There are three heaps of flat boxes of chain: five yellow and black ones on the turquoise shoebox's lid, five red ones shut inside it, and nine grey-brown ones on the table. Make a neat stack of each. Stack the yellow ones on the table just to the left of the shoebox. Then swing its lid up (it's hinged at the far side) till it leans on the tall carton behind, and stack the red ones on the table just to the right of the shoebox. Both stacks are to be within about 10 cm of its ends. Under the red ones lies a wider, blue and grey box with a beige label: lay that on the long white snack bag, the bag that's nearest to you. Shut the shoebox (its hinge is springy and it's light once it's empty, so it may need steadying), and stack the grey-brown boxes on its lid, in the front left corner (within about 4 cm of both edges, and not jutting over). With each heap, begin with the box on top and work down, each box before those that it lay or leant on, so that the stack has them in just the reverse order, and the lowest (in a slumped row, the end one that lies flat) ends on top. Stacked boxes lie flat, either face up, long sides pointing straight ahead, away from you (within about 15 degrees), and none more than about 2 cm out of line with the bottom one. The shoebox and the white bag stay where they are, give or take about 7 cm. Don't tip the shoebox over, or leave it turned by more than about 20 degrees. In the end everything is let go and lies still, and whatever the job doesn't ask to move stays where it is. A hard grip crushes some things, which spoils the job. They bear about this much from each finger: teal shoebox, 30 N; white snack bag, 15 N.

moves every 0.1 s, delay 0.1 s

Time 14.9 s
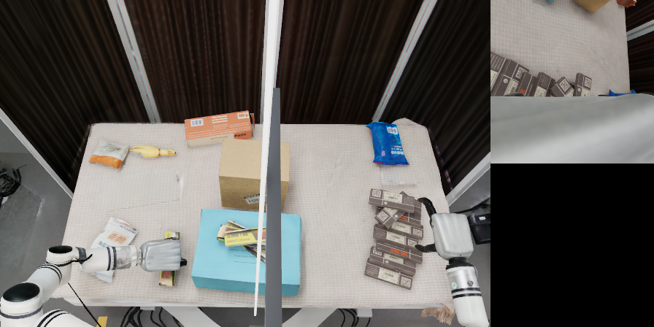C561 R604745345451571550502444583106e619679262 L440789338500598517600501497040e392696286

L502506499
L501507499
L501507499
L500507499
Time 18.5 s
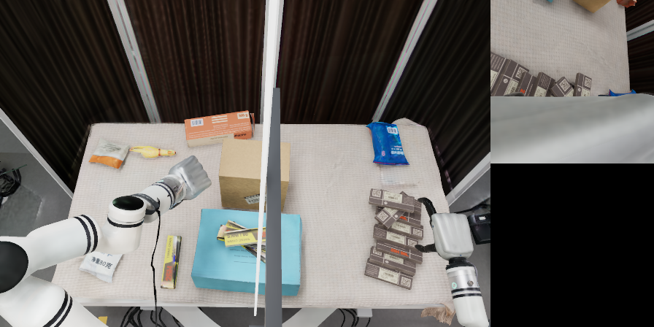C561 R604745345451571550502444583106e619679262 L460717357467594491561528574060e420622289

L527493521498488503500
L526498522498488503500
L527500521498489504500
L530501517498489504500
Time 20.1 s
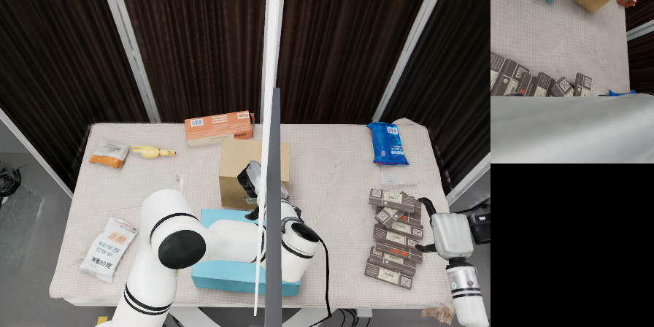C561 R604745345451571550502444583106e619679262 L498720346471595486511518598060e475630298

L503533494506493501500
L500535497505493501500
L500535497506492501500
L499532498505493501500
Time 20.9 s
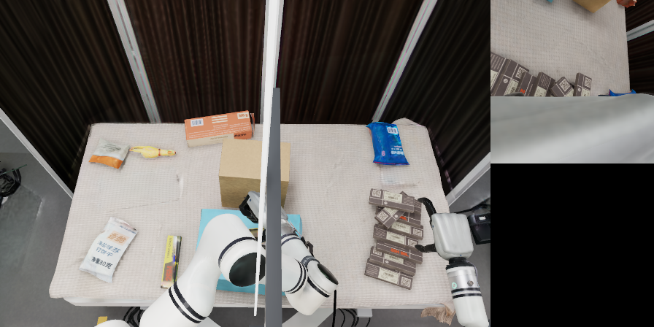C561 R604745345451571550502444583106e619679262 L499743344473596494493505600060e493651298

L500510501502497500500
L499512500502497500500
L499509500
L499507500501498500500
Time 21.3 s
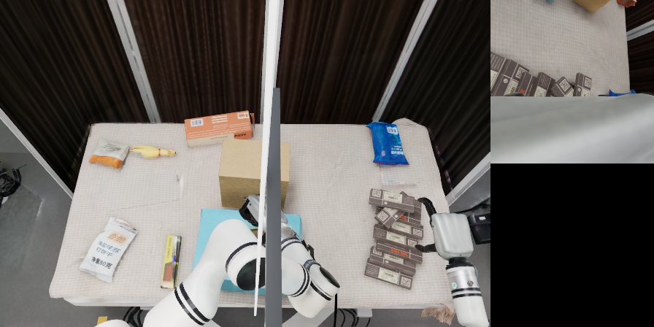C561 R604745345451571550502444583106e619679262 L499747344474596495490503599060e495655297

L499507500502498500500
L499508499
L500500500500500500500
L500500500
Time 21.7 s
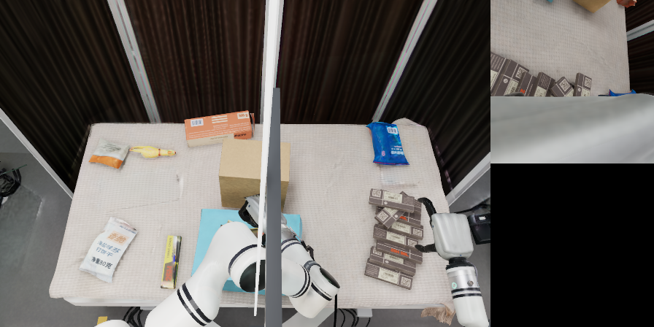C561 R604745345451571550502444583106e619679262 L499748344475597496488501599060e495657297

L501497499
L501496500
L500497500
hold
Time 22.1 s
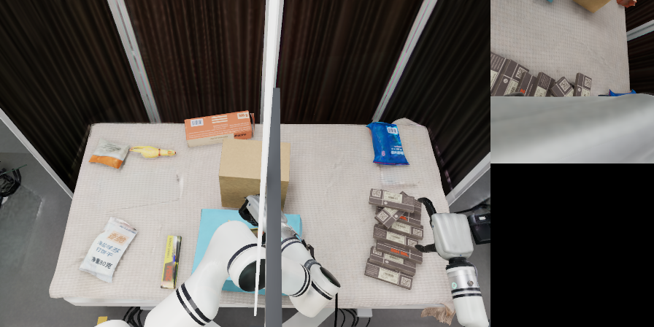C561 R604745345451571550502444583106e619679262 L499747345474597496488501599060e495657297

hold
L500503499497499503500
L500506499494499507500
L500508499494498507500
L500505498497498503500
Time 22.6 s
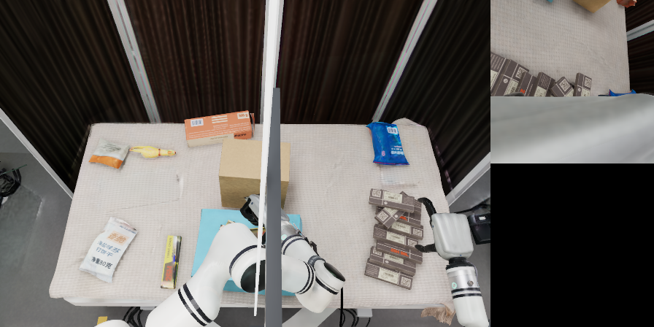C561 R604745345451571550502444583106e619679262 L499748345468594491488506599060e496658297

L500503498
L500500500
hold
L500495501
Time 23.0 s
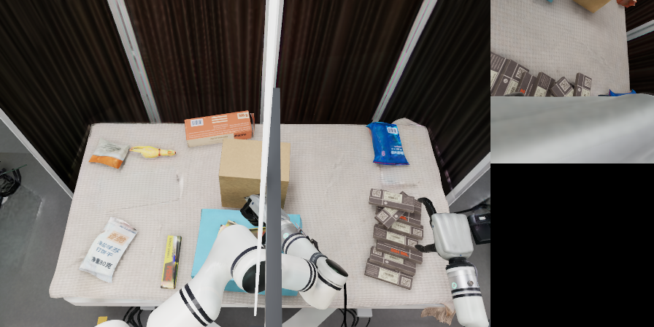C561 R604745345451571550502444583106e619679262 L498749345467594489486507599060e496660298

L500495501
L500497500
hold
hold
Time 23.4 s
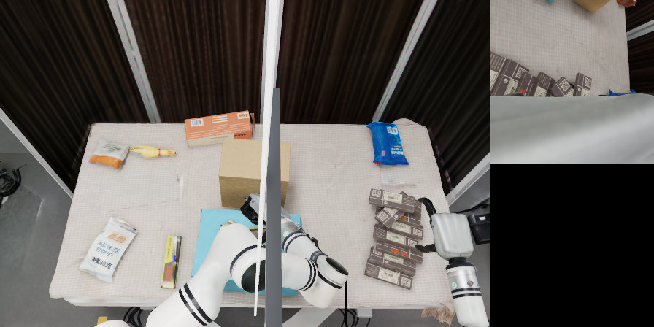C561 R604745345451571550502444583106e619679262 L499748345467594489486507599060e496660298

L499502499500500500505
L499504499500500500505
L500506499500500500505
L500507500
L500506501
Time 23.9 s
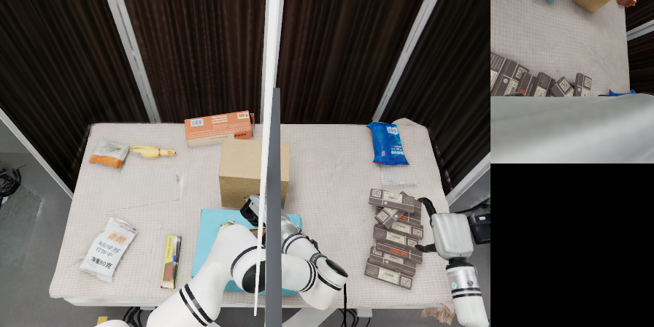C561 R604745345451571550502444583106e619679262 L498750344467594489486507599061e496661298

L501506501
L501506501
L501507501
L500500500
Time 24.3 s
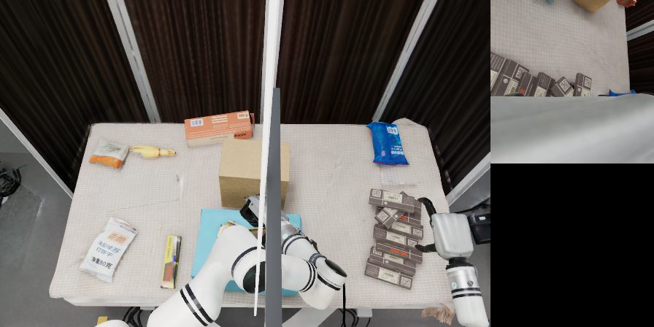C561 R604745345451571550502444583106e619679262 L498751345467594489486507599061e496662298

L500500500
L501496500
L501497500
L501497501
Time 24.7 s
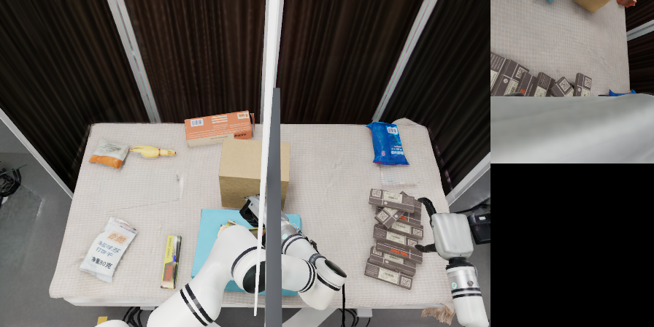C561 R604745345451571550502444583106e619679262 L498750345467594489486507599061e496661298

hold
hold
L501494500501496496500
L501489500502492493500
L500486500502491492500
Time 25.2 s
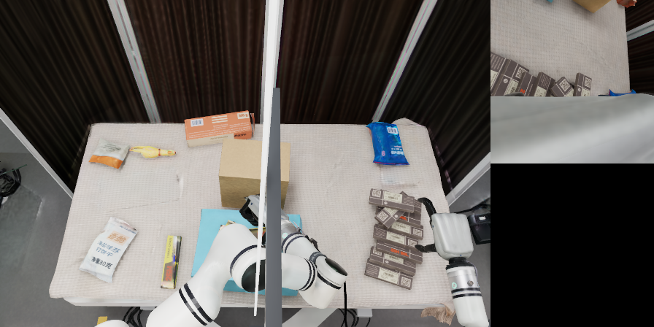C561 R604745345451571550502444583106e619679262 L499748345472595489481506598061e495659298

L500487499501491492500
L500492499500495495500
L499497500
hold
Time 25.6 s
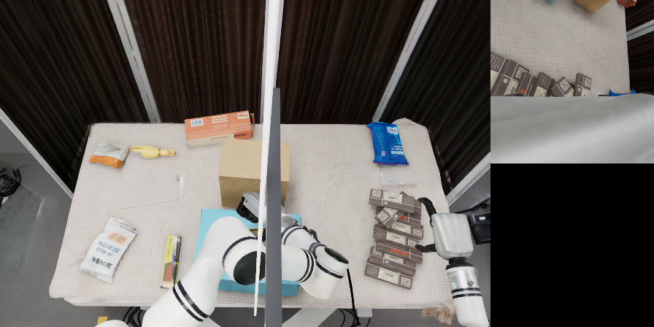C561 R604745345451571550502444583106e619679262 L499744345480597488475507597061e493655300

hold
hold
Le493508510
Le487518520
Le484525523
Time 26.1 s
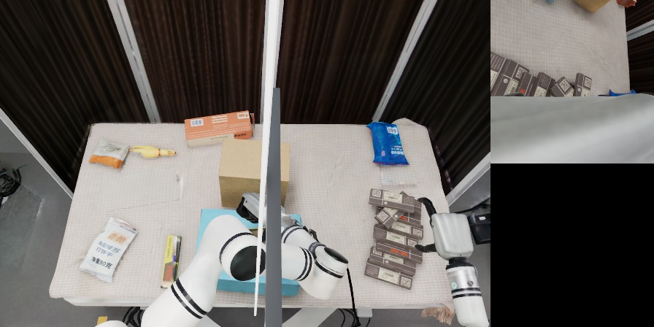C561 R604745345451571550502444583106e619679262 L499744344480597487475507597061e491658303

Le484529521
Le486526517
L496499501
L497499501
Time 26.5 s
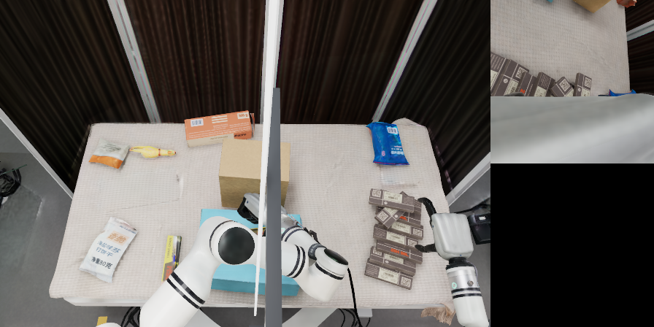C561 R604745345451571550502444583106e619679262 L499745344479597487476508597061e487664308

L498499501
hold
hold
hold
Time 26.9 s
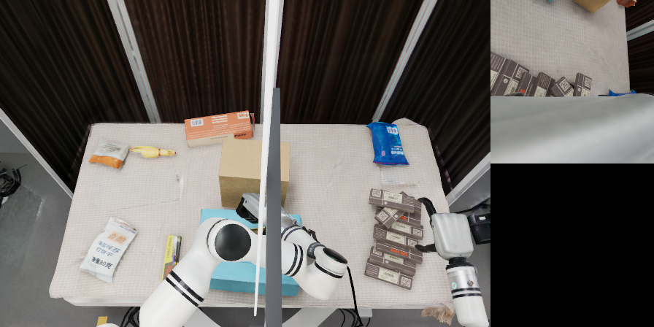C561 R604745345451571550502444583106e619679262 L499745344480597487475507597061e486666309

hold
hold
hold
hold
